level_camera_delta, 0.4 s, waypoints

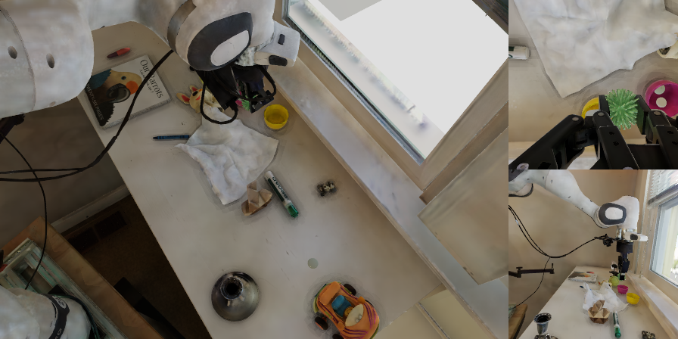R -18 692 503, 1 100 3, -55 -2 84, 29. Camera 812, -1 90 44, 100 1 0

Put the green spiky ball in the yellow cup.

R548545518496499501483
